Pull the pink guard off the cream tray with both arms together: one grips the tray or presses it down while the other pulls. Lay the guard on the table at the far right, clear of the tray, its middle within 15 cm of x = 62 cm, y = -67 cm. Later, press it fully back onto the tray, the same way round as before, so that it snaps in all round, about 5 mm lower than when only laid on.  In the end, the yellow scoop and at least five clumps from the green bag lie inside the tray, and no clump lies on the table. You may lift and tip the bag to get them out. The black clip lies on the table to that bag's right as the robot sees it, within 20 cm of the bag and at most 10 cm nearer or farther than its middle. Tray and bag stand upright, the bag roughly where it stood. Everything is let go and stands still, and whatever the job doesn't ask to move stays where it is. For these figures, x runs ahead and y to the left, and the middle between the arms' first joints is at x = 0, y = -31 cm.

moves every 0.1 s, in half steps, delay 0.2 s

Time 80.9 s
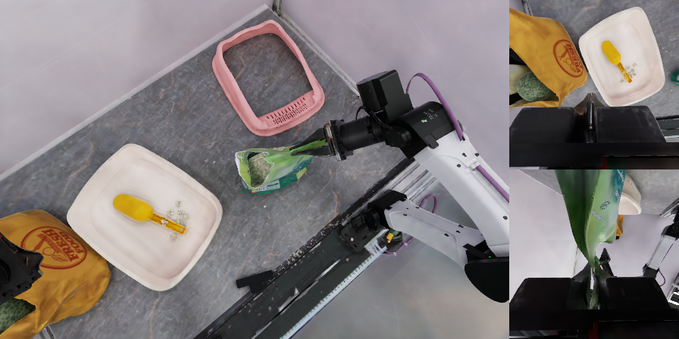C574 R520636299418556490526521406007 L407619249468581550586503551000

R501516510506502498494
R501516510
R501516512
R501516512
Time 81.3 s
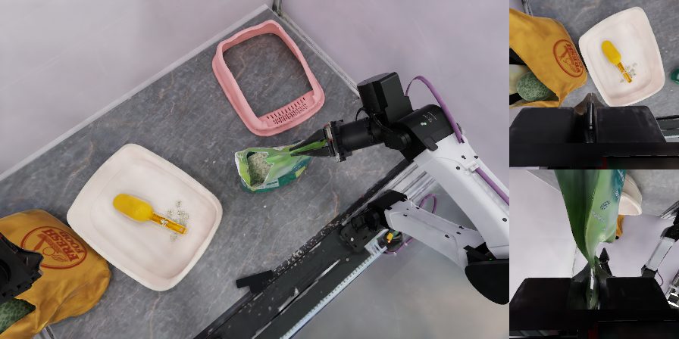C574 R520636298417556491526523406007 L407619249468581550586503551000

R501516512
R501514510
R501514510
R503514508
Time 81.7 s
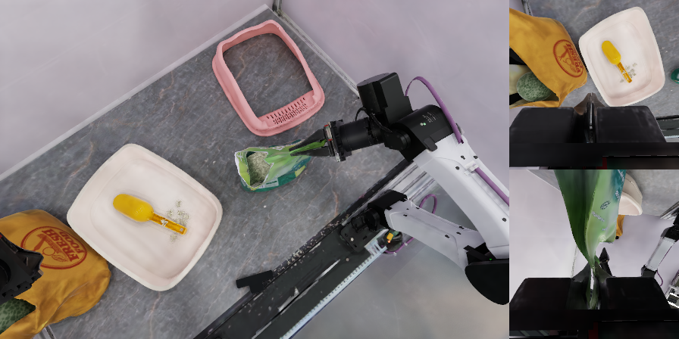C574 R520636299417555491526524407007 L407619249468581550586503551000

R503514508
R501514508
R502514506
R502512506
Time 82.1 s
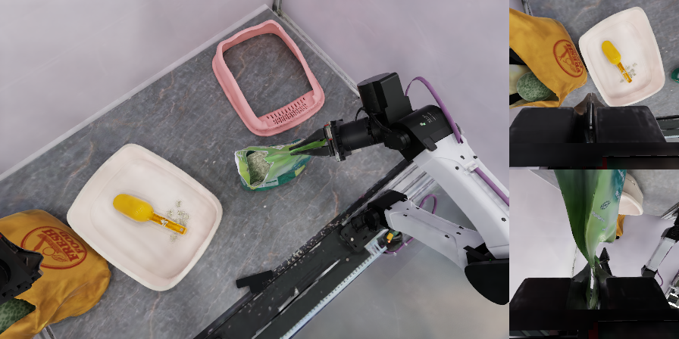C574 R520636299417555491526524406007 L407619249468581550586503551000

R502512506
R502512506
R502512504
R502510504
R504512504
R502510502
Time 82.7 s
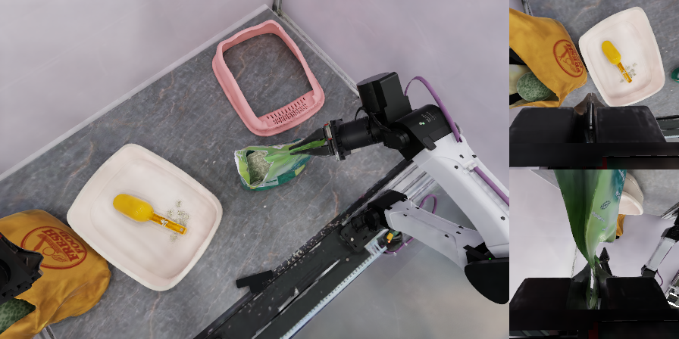C574 R520636299417554491526525407007 L407619249468581550586503551000

R502510502
R502510502
R502510502
R504510502
R502510502
R502510502
R502510502
R502510502500502496540
R502510502500502496540
R502504500496500498540
R497480488492496507513
R497472484491496511509
R497470484491496511500
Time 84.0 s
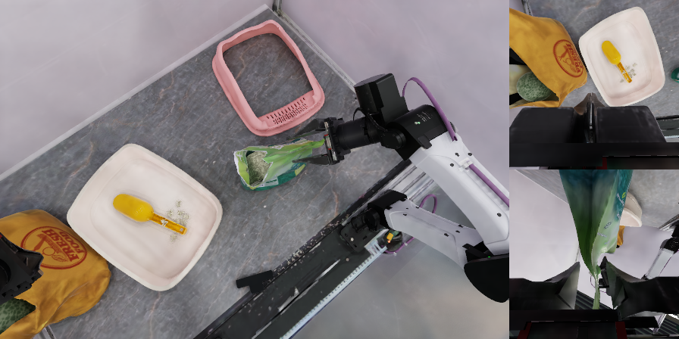C574 R520641302421561496525527407052 L407619249468581550586503551000

R497472484491496511500
R497474486493496510500
R499476488496498508500
R501466490
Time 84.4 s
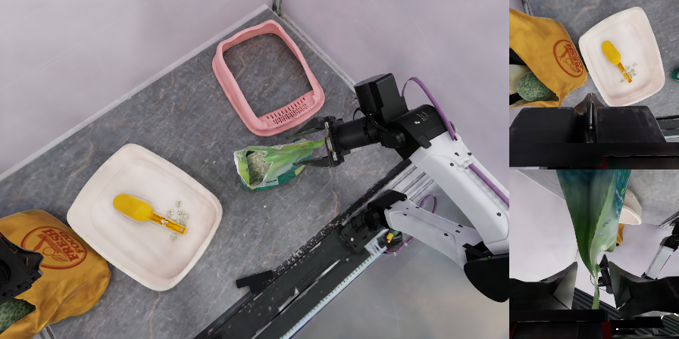C574 R520640300419558493526525407056 L407619249468581550586503551000

R505458488
R511432485
R517414477
R519398489500498496500
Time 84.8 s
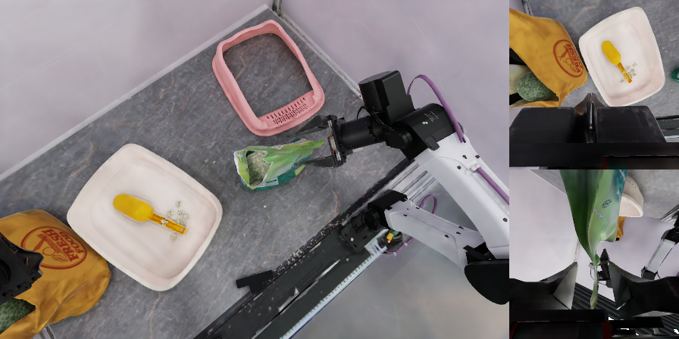C574 R520633299417556493525526407056 L407619249468581550586503551000

R516398501502498492500
R508418537509494487500
R498442562513490481500
R495478582522486475500
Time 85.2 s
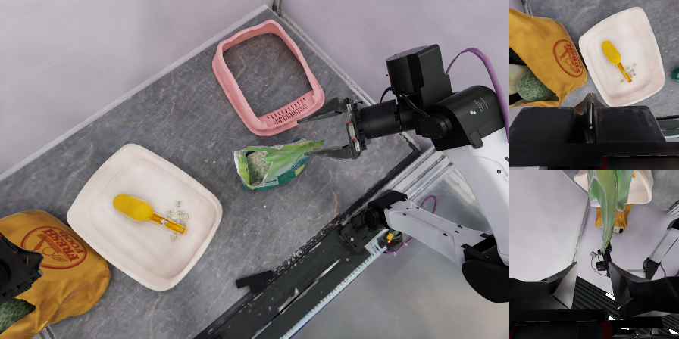C574 R522609301416554498524534409056 L407619249468581550586503551000

R496500588532484472500
R502522558528488476500
R509526551536486474500
R508536559540486470500
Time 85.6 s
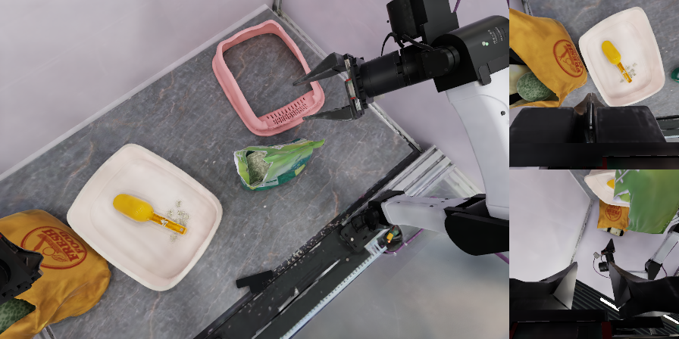C574 R520605314420561499532541415056 L407619249468581550586503551000

R507546581548484467500
R506560593550482463500
R508570591552482463500
R510568591556480463500
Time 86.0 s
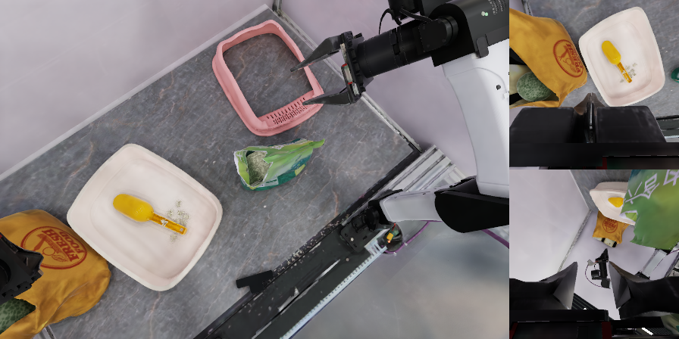C574 R520607321426567504542551424056 L407619249468581550586503551000

R510568591558478464500
R510566597560478464500
R510570601562476464500
R508572601562476464500
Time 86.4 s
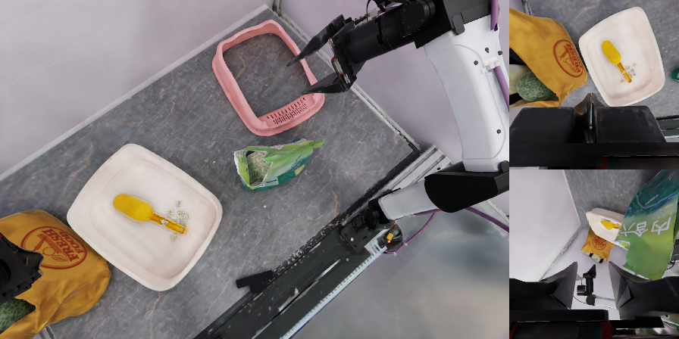C574 R521615331435575512556558441056 L407619249468581550586503551000

R508572601562476464500
R508576603563476462500
R508584603561476462500
R508590603559476460500
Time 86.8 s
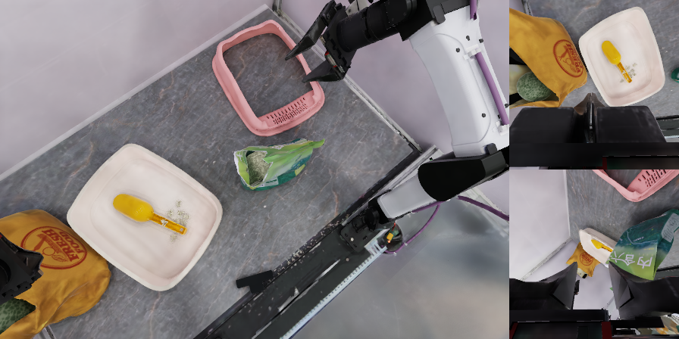C574 R522622342442578525568563462056 L407619249468581550586503551000

R506590603557476459500
R505588605559474460500
R505586607559476460500
R507586607559476458500
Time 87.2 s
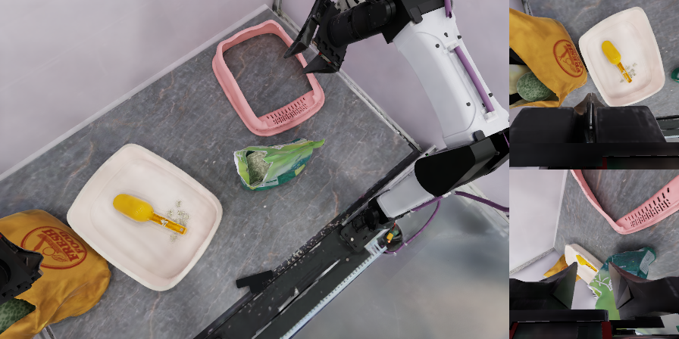C574 R523632353450579536580558484056 L407619249468581550586503551000

R507582607559476458500
R507580607561476458500
R509578607561478460500
R509578607561478460500
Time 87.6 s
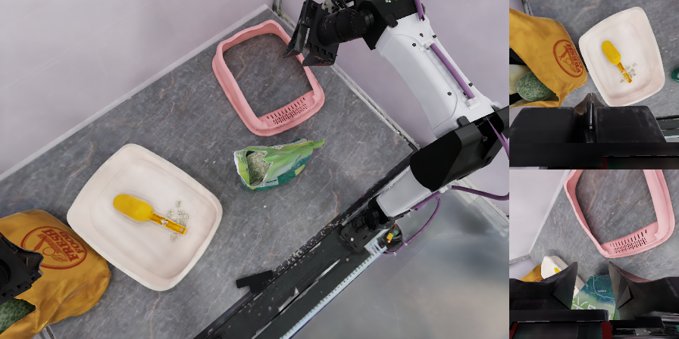C574 R524644365457576548589545508056 L407619249468581550586503551000

R507574609561480460500
R507572609561480460500
R507570607561482460500
R509566605561482460500
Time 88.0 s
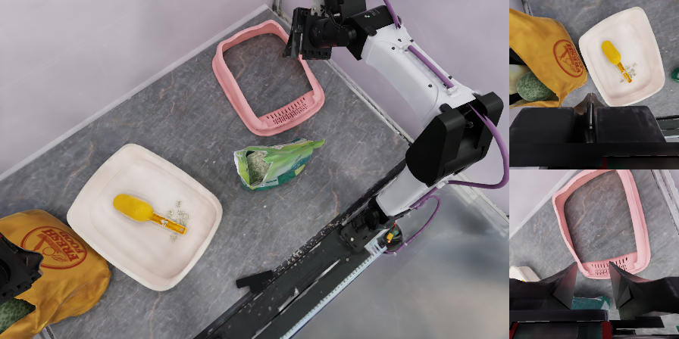C574 R526654375461571558592530525056 L407619249468581550586503551000

R510562603561484460500
R510554597557486461500
R509540581548490469500
R508532571544492473500
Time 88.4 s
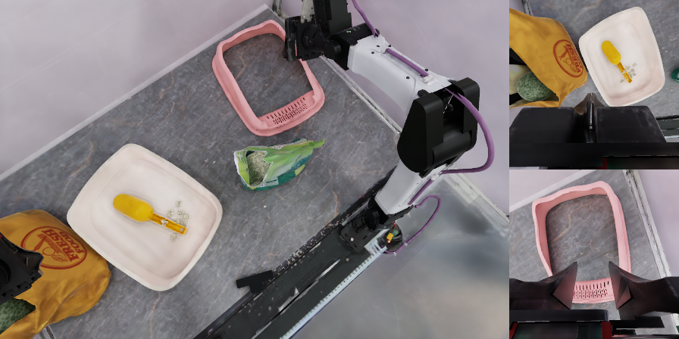C574 R526664387464563569592510539056 L407619249468581550586503551000

R508526561540494476500
R509526553536496476500
R509530545531498478500
R512528539527502482500
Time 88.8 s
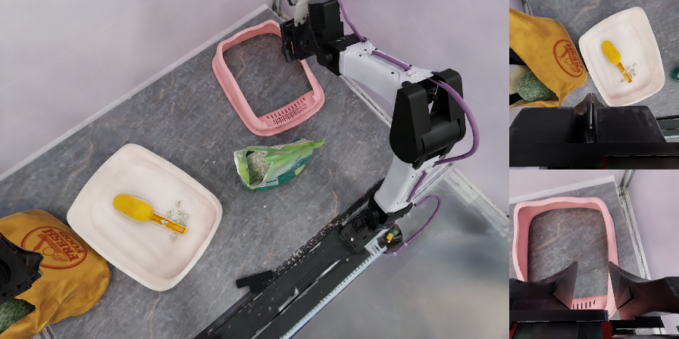C574 R526668394464556575589496545056 L407619249468581550586503551000

R510522531521502485500
R510520529519504487500
R512520527519504487500
R512524527519504485500
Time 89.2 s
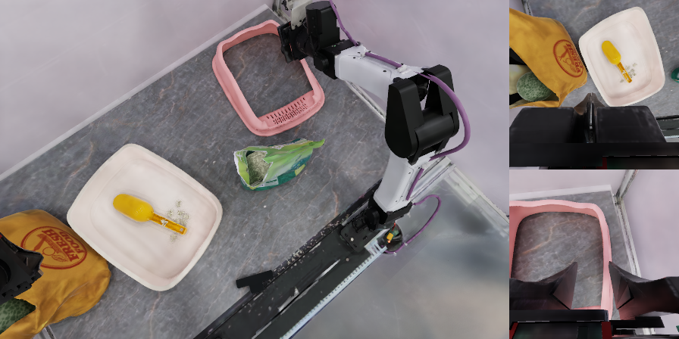C574 R526670398465551578587488547056 L407619249468581550586503551000

R514528527517504485500
R515528521515506487500
R515524517513506489500
R515518513511506491500
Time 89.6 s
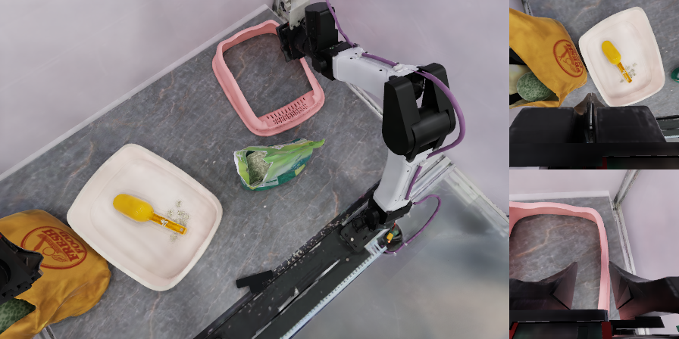C574 R526672400465549580586484548056 L407619249468581550586503551000

R515516511508508493500
R515518511508508493500
R515518509506508492500
R513516509506506492500
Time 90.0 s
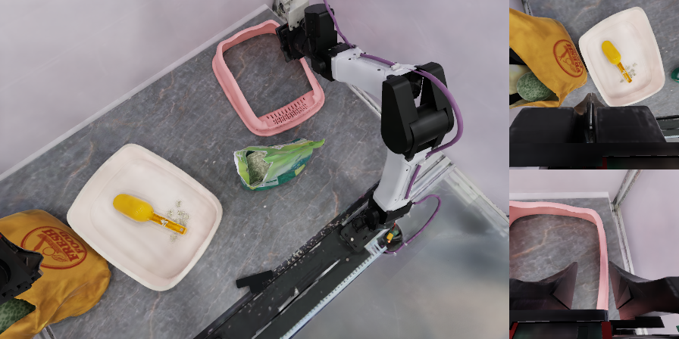C574 R526672400465548581586482548056 L407619249468581550586503551000

R510508507504506494500
R504500506504504498500
R500494504
R496496500
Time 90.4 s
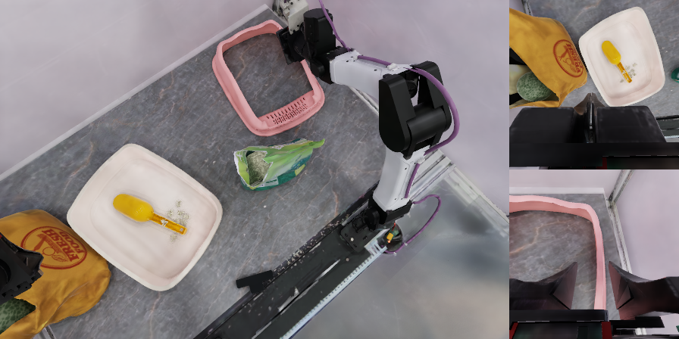C574 R528674402470547583587478544056 L407619249468581550586503551000

R496500498
R496502496
R496502496
R496502496
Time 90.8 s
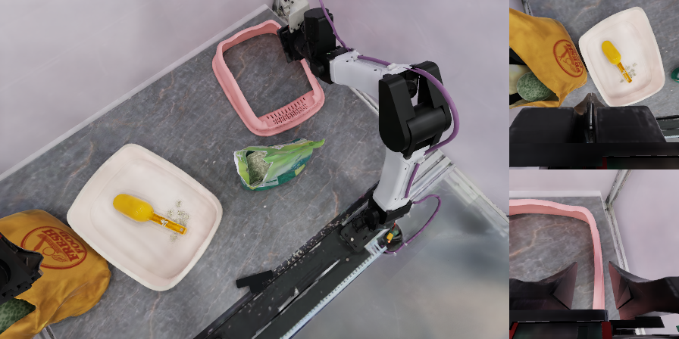C574 R528674402469546583587478545056 L407619249468581550586503551000

R496502496
R496502496
R498500498
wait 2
R508514504500494500500
R517530511502490498500
R519544511502490500500
R523552515502494498500
R517550515
R511540515506496500500
R509536515508496502500
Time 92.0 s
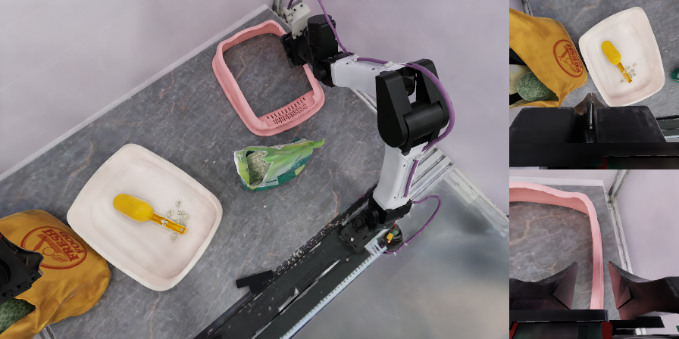C574 R531682402468549581586478547056 L407619249468581550586503551000

R513534517508498502500
R515532517508500502500
R513528517508500501500
R511520515508498501490
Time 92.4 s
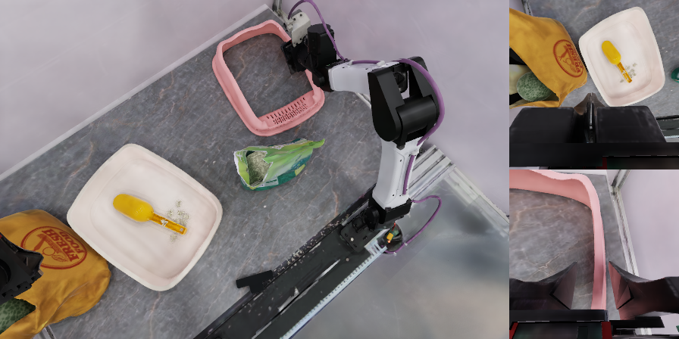C574 R532690403467548581585479547056 L407619249468581550586503551000

R509514515506498500490
R509508515506498500484
R509504513506500500490
R509500511506500500485
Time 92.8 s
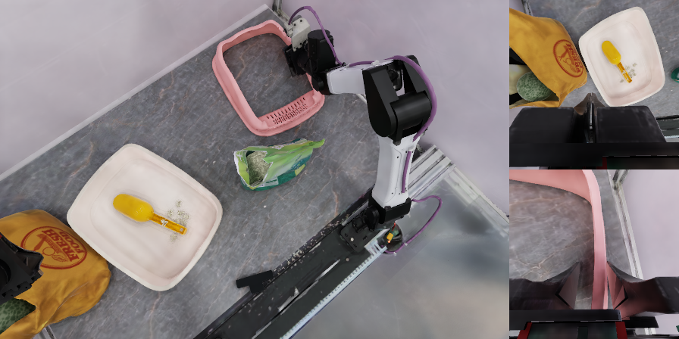C574 R533693403467548581585478548044 L407619249468581550586503551000

R507498510504500500490
R507498508504500500494
R507498508
R509498509
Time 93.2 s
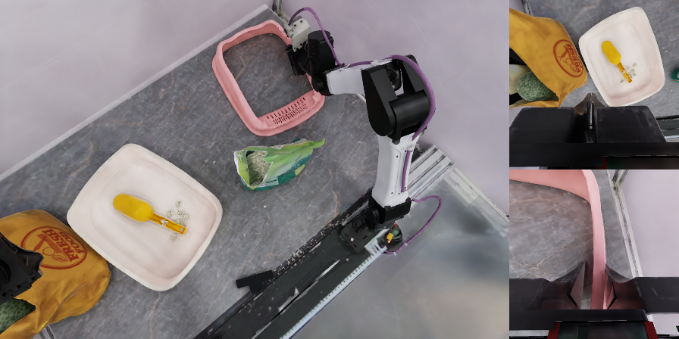C574 R533694403467547582585478547029 L407619249468581550586503551000

R507500508
R506500504502498500471
R500500502502498500471
R498498500500498500482
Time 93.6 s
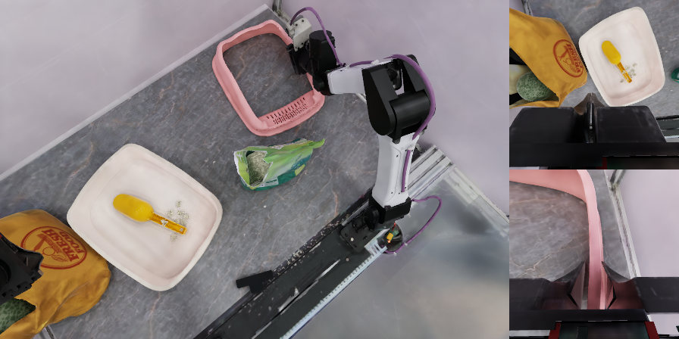C574 R534694404467546582585477547019 L407619249468581550586503551000

R496500498500500502488
R496500498498500502488
R496500498498500502488
R498500498
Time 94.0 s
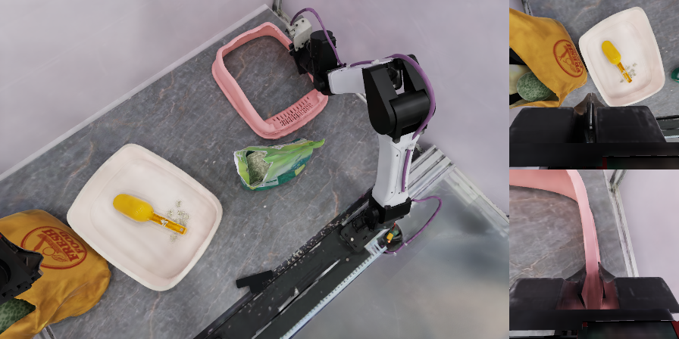C574 R534694405466546582585476548014 L407619249468581550586503551000

R496500498
R498492498
R498486498
R496468500
R496450500
R496422500
R496394500
R496374504
R493358510508500504490
R491372513512502507490
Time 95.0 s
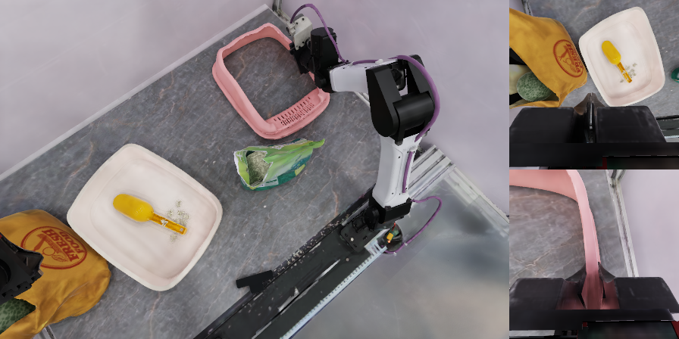C574 R535691403467551580584477549014 L407619249468581550586503551000

R491398513512500507490
R493424512510500505490
R493436510510500505490
R491432513512500505490
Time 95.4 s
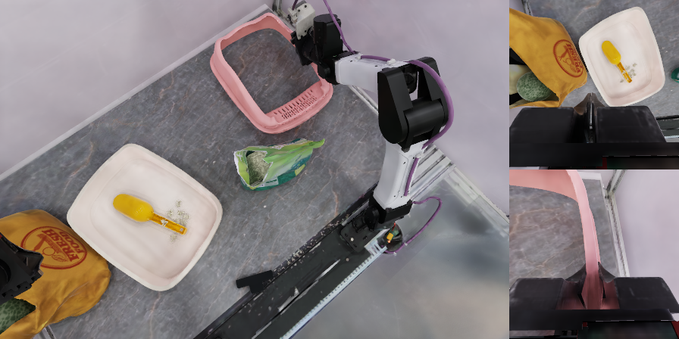C574 R535683403467551580584478549014 L407619249468581550586503551000

R491428515514500505490
R491430515514500505490
R493440512514500505490
R496462508508500504490
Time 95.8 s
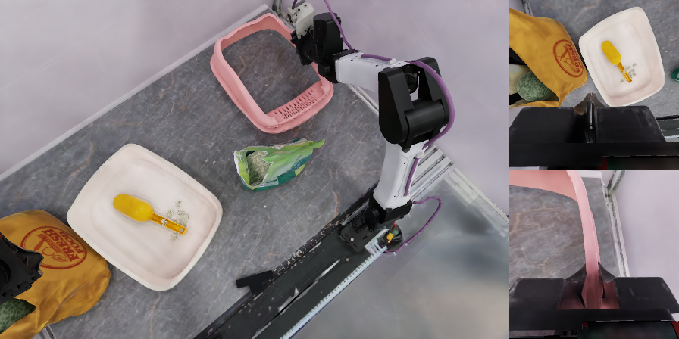C574 R534679404467550580585478549014 L407619249468581550586503551000

R498492502
R498510502
R498516498
R500516500
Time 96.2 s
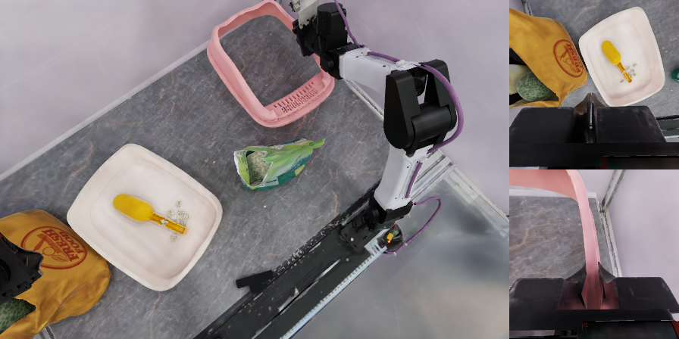C574 R534673405466545583585477547014 L407619249468581550586503551000

R500516500
R500516500
R498516500
R500514500
R500514500
R500514500
R498512500
R498508500
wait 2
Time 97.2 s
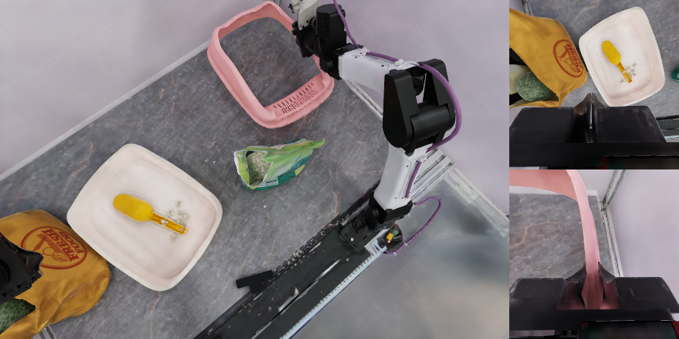C574 R534675405466546582585478548014 L407619249468581550586503551000

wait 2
R490494493
R481490489500500500490
R459480477496500500490
R440472466494502500490
R429462457492502499490
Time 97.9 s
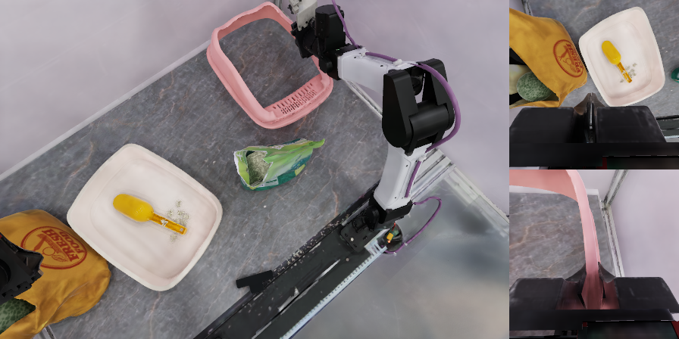C574 R530675403465547581584479549014 L407619249468581550586503551000

R429456453490504499490
R462460466494506498490
R468454468494510498490
R466452464494510498490
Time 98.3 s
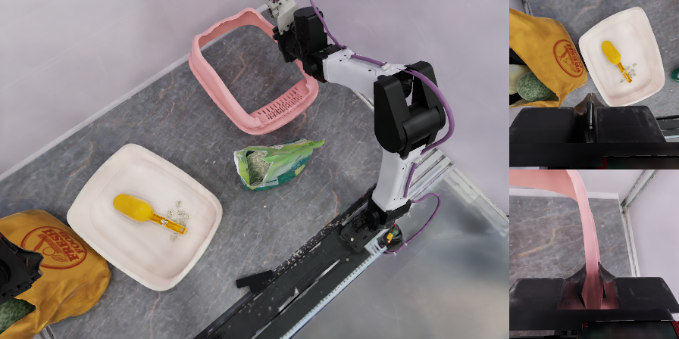C574 R517673398462550577583481553014 L407619249468581550586503551000

R480450473496510498490
R464444466498508500490
R456446459496506500490
R449442453496506500490
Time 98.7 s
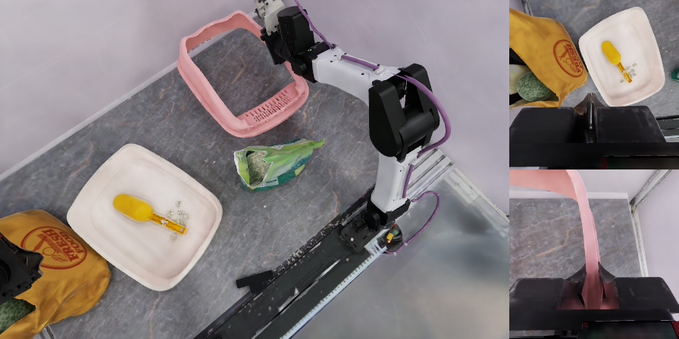C574 R510671394463553576583483553014 L407619249468581550586503551000

R439438450498506500490
R441444446498506500490
R445452444496508498490
R451460447496510496490
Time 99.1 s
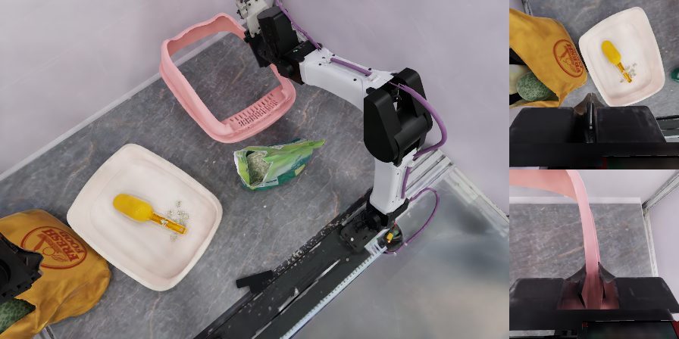C574 R498666387461554574583484554014 L407619249468581550586503551000

R453464449498510496490
R453474449498510496490
R453488449496510494490
R453496449497510492490
